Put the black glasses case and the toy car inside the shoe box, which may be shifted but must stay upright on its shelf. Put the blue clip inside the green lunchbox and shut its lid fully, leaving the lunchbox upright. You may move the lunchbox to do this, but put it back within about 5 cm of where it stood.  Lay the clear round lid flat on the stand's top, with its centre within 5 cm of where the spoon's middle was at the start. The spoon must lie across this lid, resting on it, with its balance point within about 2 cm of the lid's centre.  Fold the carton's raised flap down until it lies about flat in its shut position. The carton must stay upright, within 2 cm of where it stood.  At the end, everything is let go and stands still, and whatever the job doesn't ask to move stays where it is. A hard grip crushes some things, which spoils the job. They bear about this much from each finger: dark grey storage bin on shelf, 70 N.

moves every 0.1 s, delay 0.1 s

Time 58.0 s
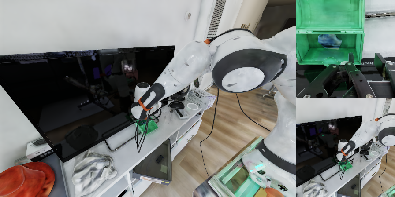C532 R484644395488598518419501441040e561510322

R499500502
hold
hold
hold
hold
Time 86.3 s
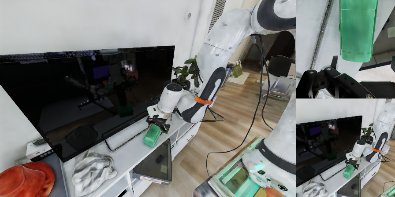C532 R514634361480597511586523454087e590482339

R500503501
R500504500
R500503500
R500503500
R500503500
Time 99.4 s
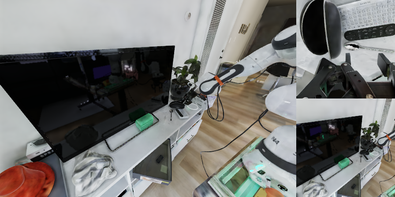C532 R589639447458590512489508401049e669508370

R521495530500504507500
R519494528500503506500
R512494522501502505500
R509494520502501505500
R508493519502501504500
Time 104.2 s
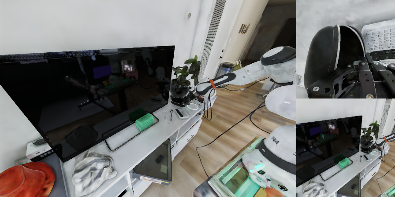C532 R592653461451587510489505401004e672529376

R500499500499501500495
hold
hold
hold
hold
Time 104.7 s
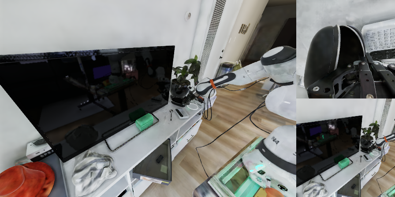C532 R592653461451587510488505401004e672528375

R501489496
R501478493
R504466484499501499495
R508457474499502498495
R514457460496508493495
R518460451493514489495
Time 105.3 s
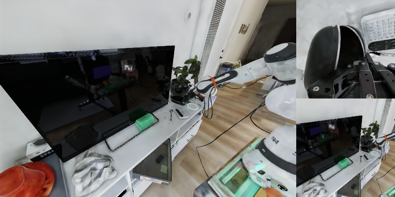C532 R591645460451587512484504401004e672522374

R517470453493514489495
R517479460495511490495
R516485470496508492495
R514490476497506494495
R511492480497506495495
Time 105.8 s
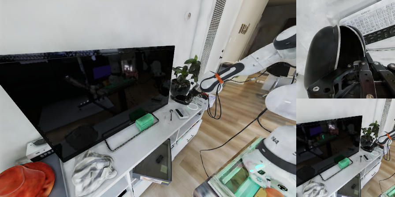C532 R594637449461591512471500404004e668506369

R509492482498505495495
R508493483498505496495
R506493486499503497495
R506494489499502497495
R506495491
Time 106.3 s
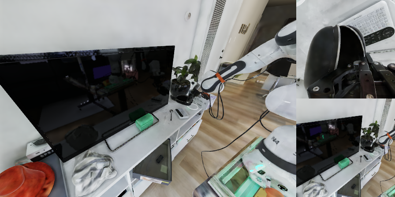C532 R595636446464593512467499406004e666501368

R505496492
R504496492
R504496492
R503496493
R503497495
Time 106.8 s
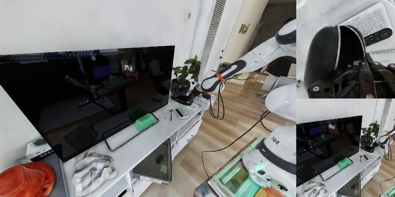C532 R596636445465593511466499406004e665499367

R502498497
hold
hold
R499502501
R499502501
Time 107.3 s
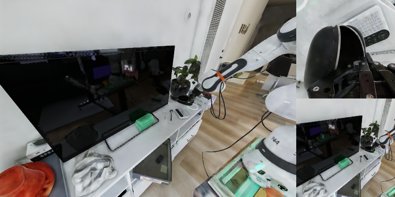C532 R597635444466593511466499406004e664497366

R498502501
R498502502
R498502501
R499502502
R499501502
R499501502
R499501502
R499501502
R499501502
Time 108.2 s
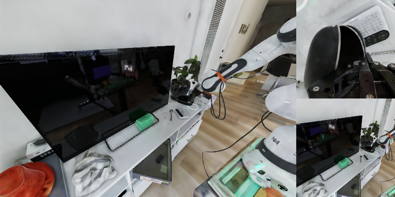C532 R597635444466593511466499406004e664497366

R499501502
R499500502
hold
hold
hold
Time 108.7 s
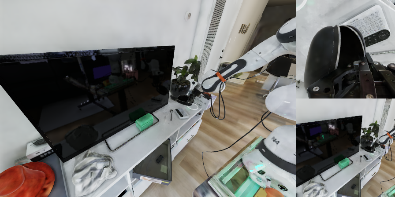C532 R596635444466593511466499406004e663498367

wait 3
R495500490499501500495
R491501481499502499496
R484501468498504499495
R481501457496506498495
R482500452496507496495
R486497450496507495495
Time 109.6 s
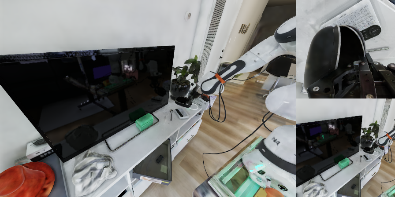C532 R589638436464593509465496406004e660497367

R488495450496508494496
R490493449496508493495
R497493462498507494495
R497492462498507494496
R496493460498507494495
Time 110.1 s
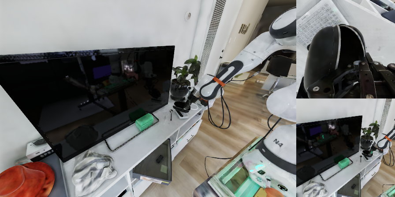C532 R581638421466594507460492409004e650491367

R492494455497508494496
R495493463498507495495
R493492462498507495495
R493492461498507495496
R491493456498508495496
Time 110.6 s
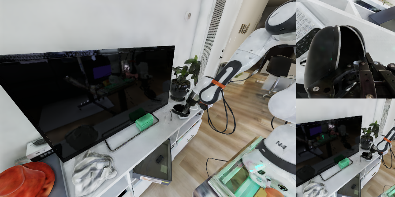C532 R575639408469595505456490411004e640487365

R495493464498506495496
R494492463498507495496
R493492462498507495496
R491492457498508496496
R494492465499507496496
